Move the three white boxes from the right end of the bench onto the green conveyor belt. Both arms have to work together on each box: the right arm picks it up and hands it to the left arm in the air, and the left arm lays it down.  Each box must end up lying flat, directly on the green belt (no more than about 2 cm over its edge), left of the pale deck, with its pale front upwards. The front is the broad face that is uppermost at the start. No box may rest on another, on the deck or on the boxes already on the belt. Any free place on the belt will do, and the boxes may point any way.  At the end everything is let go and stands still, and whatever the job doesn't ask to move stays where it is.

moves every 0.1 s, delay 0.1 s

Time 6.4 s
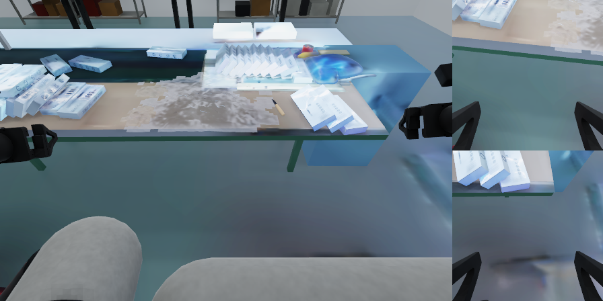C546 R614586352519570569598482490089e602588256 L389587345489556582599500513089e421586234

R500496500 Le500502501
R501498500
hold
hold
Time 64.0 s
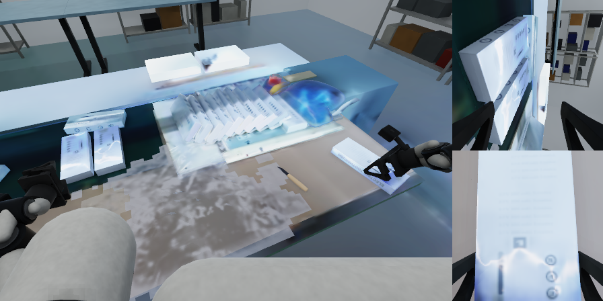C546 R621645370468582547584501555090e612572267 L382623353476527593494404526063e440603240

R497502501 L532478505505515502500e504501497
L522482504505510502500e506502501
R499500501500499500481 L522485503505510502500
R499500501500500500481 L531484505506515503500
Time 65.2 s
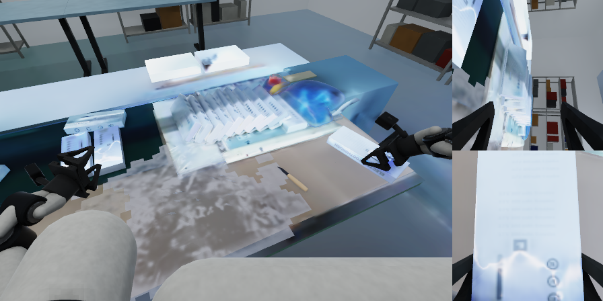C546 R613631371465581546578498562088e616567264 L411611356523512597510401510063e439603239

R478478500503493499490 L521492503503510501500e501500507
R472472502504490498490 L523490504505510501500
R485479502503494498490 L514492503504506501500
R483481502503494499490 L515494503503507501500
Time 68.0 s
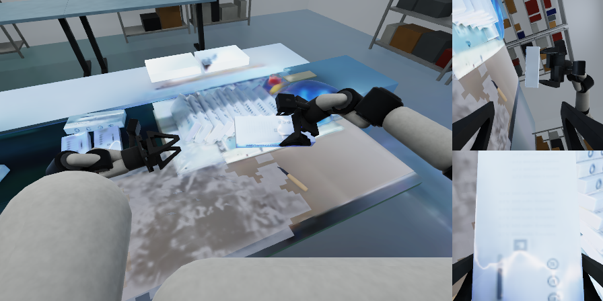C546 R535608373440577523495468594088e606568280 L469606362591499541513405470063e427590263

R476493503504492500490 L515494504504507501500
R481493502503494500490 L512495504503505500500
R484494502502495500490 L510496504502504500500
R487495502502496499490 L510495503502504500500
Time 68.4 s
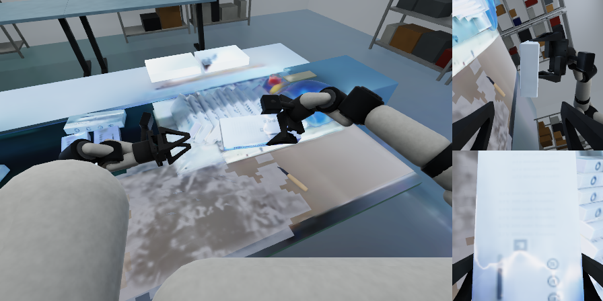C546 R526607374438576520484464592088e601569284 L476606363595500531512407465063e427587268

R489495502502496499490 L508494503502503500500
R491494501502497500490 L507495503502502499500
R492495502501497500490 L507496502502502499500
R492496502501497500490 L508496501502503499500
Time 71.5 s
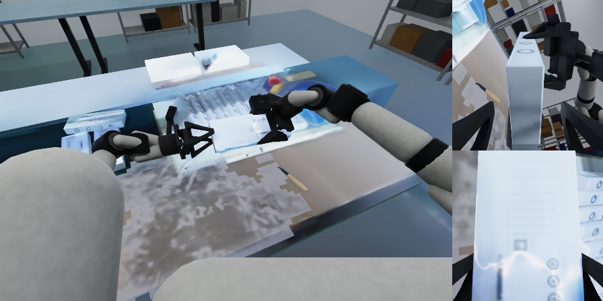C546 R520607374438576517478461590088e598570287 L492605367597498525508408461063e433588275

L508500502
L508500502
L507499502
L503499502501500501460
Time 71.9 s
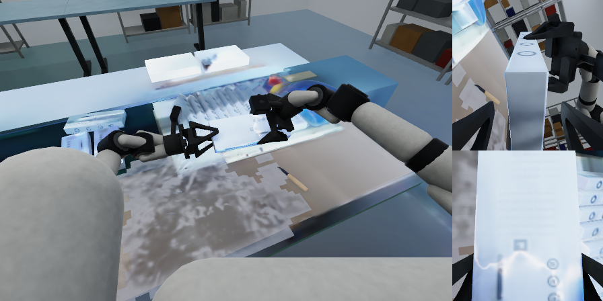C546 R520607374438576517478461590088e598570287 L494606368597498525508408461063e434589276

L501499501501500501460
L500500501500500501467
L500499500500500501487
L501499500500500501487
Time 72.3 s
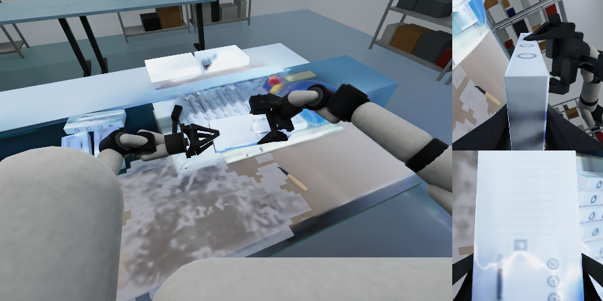C546 R520607374438576517478461590088e598570287 L495605368597499525509409460029e435589276

L500499500500500501487
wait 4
R501499500500500500514
hold
hold
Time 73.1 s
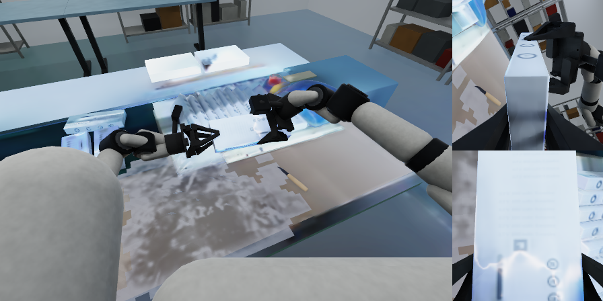C546 R520607374438576518478461589089e598570287 L495606368597500525510409460029e435589276

hold
L500497499
L500498499
R504493498
R508486496
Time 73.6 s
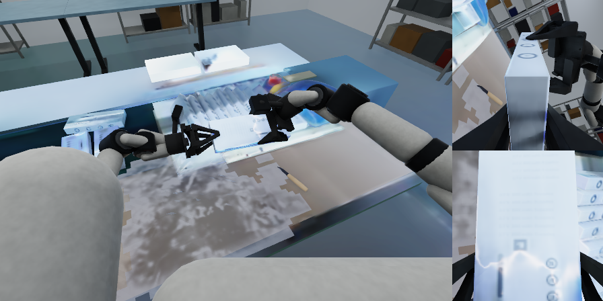C546 R519606374438576517477461589089e599569287 L495606368597500526511409460029e435589276

R516477495 L500498500
R523472494
R517481496
R520485497 L488497496499496498490
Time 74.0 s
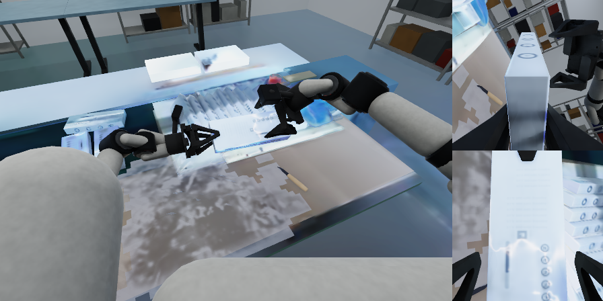C546 R524597372437575518477460589090e603565284 L495606368597500526511409460029e434589275

R526484497 L476496492498492498490
R524486499 L478499493498493499490
R523494501 L477502493497492499490
R524496500 L472497493497490498490
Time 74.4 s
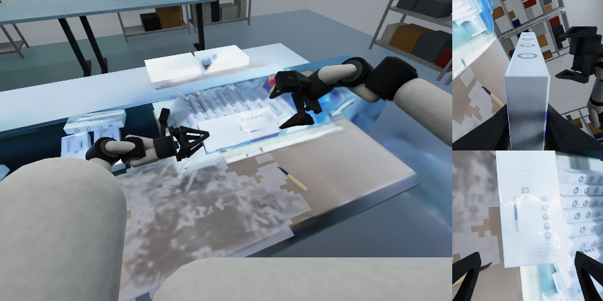C546 R532590372438576519478460589090e607561282 L487605366594498534512408463029e433592269

R530495504 L463495493498488498490
R525501504 L478501493498493499490
R519504501 L479501494497493498490
R519503502 L472498495497491498490
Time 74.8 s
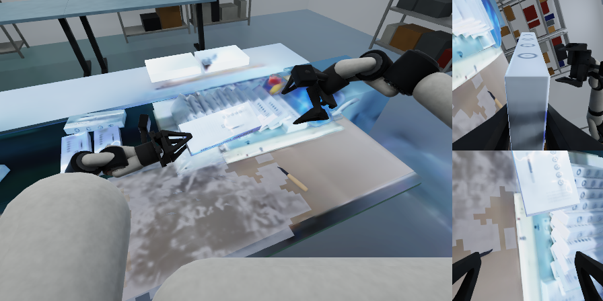C546 R541587373438576519477459588090e610558280 L476605364588497547514407467029e432595261

R524503505 L462496496498488498490
R518503503 L479499496499493499490
R508503500 L480499496498493498490
R503503499 L472498496498490497490
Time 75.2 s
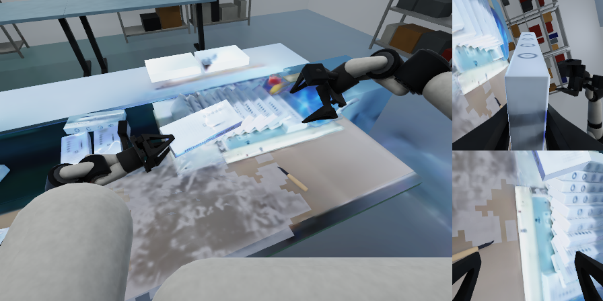C546 R546587374438576519477460589090e610558279 L463605363581496558515405472029e433597254

R502503499 L461497497498487498490
R502503499 L479499497499493498490
R503503499 L479499498499493498490e508505496
R502503499 L470497499499490497490e509505496
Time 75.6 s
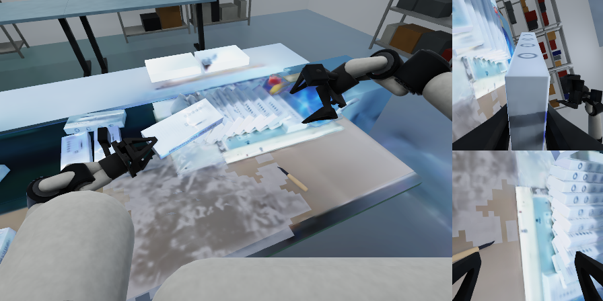C546 R546588374438576518477460589090e610558279 L452604362573496568517405476029e434599250

L460498498498487497490
L477501498498492497490
L477502499498492497490
L468501499498489497490
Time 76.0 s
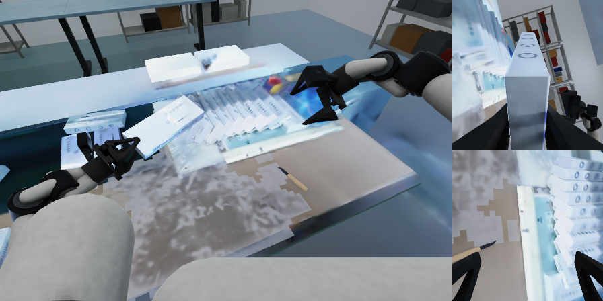C546 R547589373438576518477461589090e610558279 L441604361564495577516403480029e436601248

L458499499498486497490
L474500500498491498490
L476501500498492497490
L467500500498489497490
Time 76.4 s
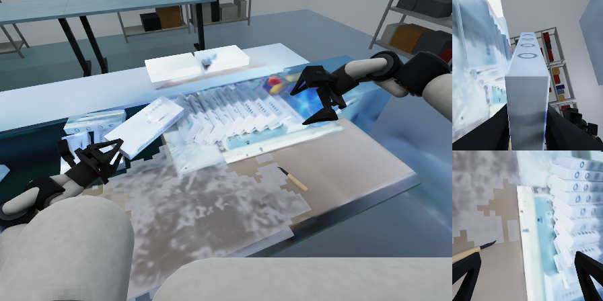C546 R547589373438576518477461589090e611558279 L429605360553496585516402485029e437602247

L457500500498486497490
L475498500499491498490
L476498501499491498490
L469498501499489497490
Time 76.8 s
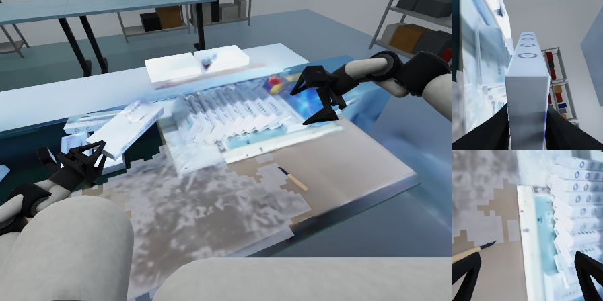C546 R547589373438576518477461589090e611558279 L418606360541497591516402490029e438602247

L460498500498487497490
L460500500498486497490
L461499501498486497490e506500512
L462499501498487496490e506500514
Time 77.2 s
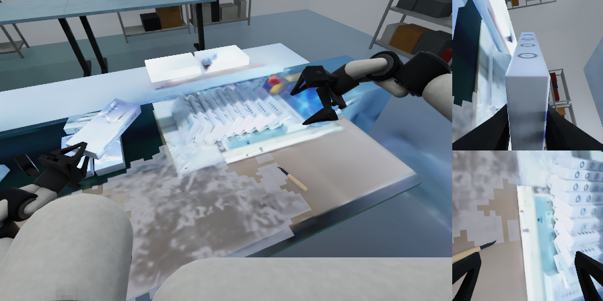C546 R547589373438576518477461589090e611558279 L403607360524499597514401496029e439602249

L463500502498487496490
L462501502498486497490
L464500501498487497490
L465501501497487497490
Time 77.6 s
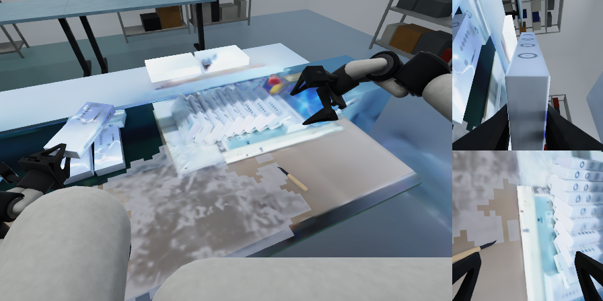C546 R547589373438576518477461589090e611558279 L387609360504503600510401503029e440602254

L463502502497486496490
L467501501498487497490
L467501501498487497490
L465504502496486497490
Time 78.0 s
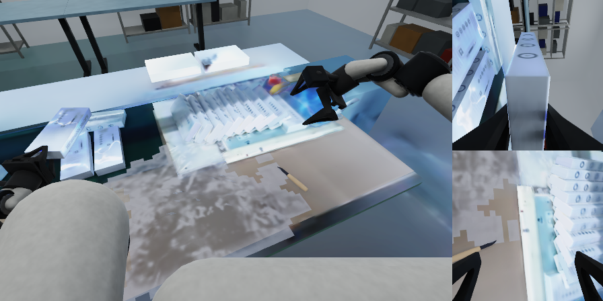C546 R547589373438576518477461589090e611558279 L374611361486507599504400507029e440601258

L469504502496488497490
L471504502497487497490
L468505502496485497490
L476505502496489497490
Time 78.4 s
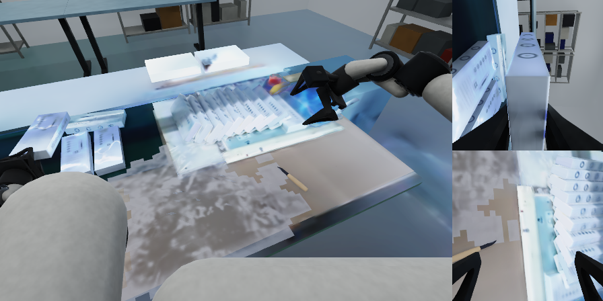C546 R547589373438576518477461589090e611558279 L362613361470512595499401513029e439599262

L482504504497491497490
L482505503497491497490e501492517
L485505504497491497490
L487504503497492497490
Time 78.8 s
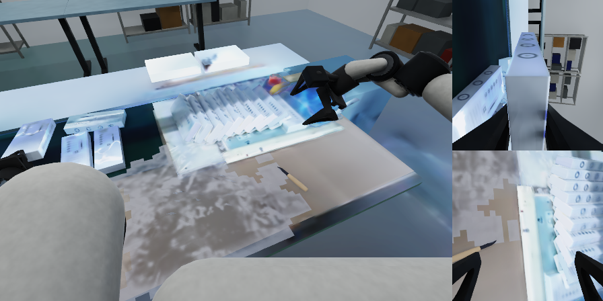C546 R547589373438576518477461589090e611558279 L354617362458518589493402517029e439597268

L491501502498495498490
L494501502498496499490
L494503502498496499490
L494503503498496498490
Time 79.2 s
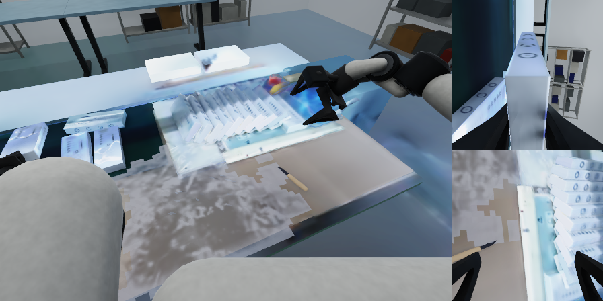C546 R547589373438576518477461589090e611558279 L350618362452521585490402519029e439595271

L494504503497496498490
L494503503497495498490
L496501503498496499490
L499499502
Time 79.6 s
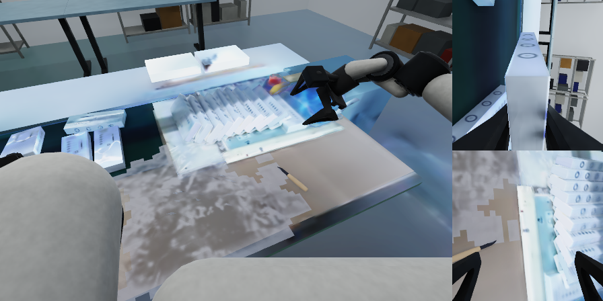C546 R547589373438576518477461589090e611558279 L348620363447525581487403521029e439594273

hold
hold
hold
hold
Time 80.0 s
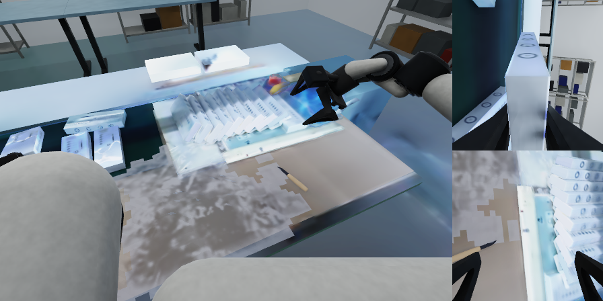C546 R547589373438576518477461589090e611558279 L348621363446526580486403522029e439594274

hold
hold
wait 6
L499509501498501498490
L498518503495501496490
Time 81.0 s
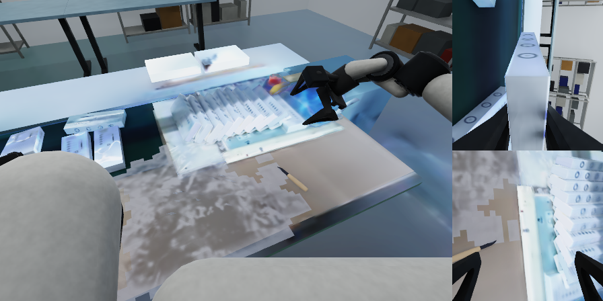C546 R547589373438576518477461589090e611558279 L348622363447528580485404523029e439593275

L497518503495501496490
L494508502497500498490
L495502502498500500535
L497504500499500501535
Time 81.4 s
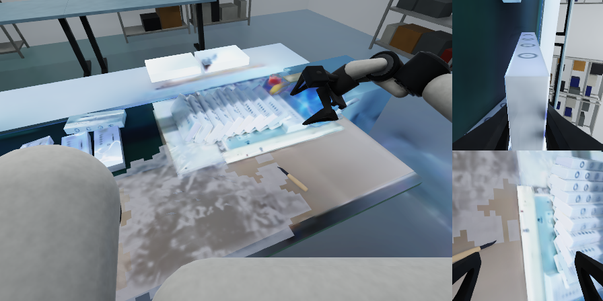C546 R547589373438576518477461589090e611558279 L348629365449535579481406529037e436589277

L499510497498500499526
L500512495495500497507
L501514494493500496500
L501515494492500496500e499491508
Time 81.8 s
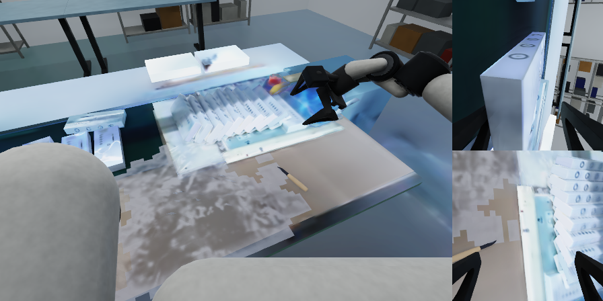C546 R547589373438576518477461589090e611558279 L348633364450539577478408533063e436588278

L502514491493499496500e502495506
L504510490496499496500
L512506486498501498500
L516502478
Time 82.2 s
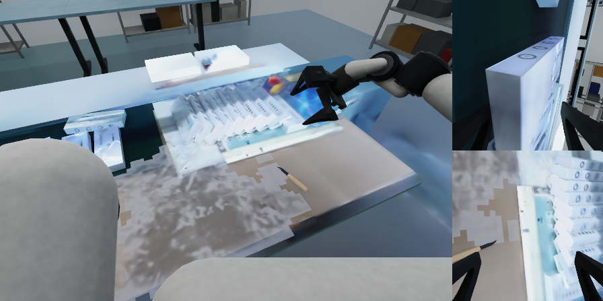C546 R547589373438576518477461589090e611558279 L349637362451547573474412539063e437588279

L516495470504505502500
L519487472510510504500
L511474474513512506500e512515480
L501466473513511507500e503505485
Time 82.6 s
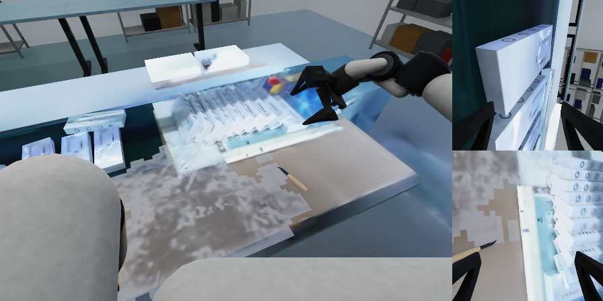C546 R547589373438576518477461589090e611558279 L354631352457538582482407533063e444597272

L503465482509511505500
L507468488505513503500
L504472486503511502500
L502474485502509503500
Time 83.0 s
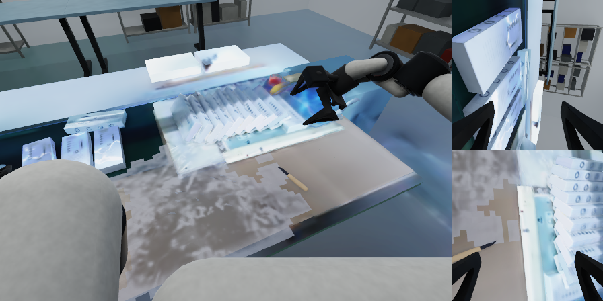C546 R547589373438576518477461589090e611558279 L357619346469525592491403523063e443598268

L502487491501506502500
L500496495e498496503
L500499497e501496505
hold
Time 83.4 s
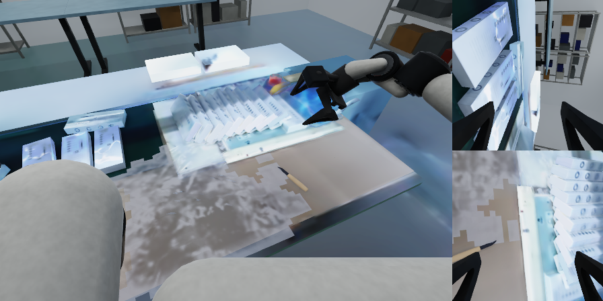C546 R547589373438576518477461589090e611558279 L356613342474523594496403523063e441597267

L503501501
L503502499
L502501499
hold
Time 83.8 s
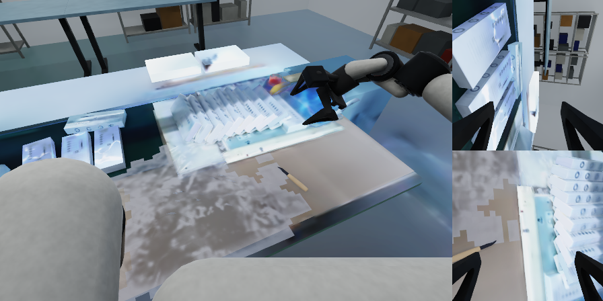C546 R547589373438576518477461589090e611558279 L357613343475522594496403522063e441596268

hold
hold
hold
hold
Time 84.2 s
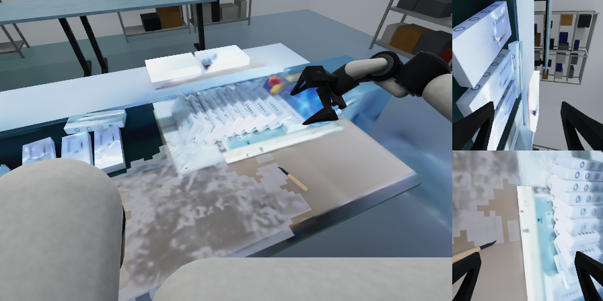C546 R547589373438576518477461589090e611558279 L357613343475522594495403522063e441596268

hold
hold
hold
hold
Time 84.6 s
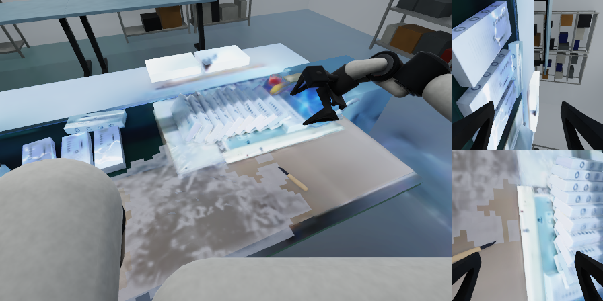C546 R547589373438576518477461589090e611558279 L357613343475522594495403522063e441596268

hold
hold
hold
hold
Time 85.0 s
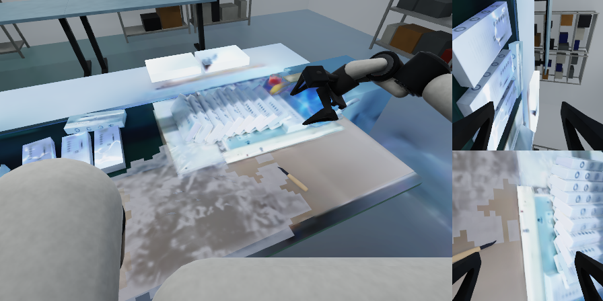C546 R547589373438576518477461589090e611558279 L357613343475522594495403522063e441596268

done
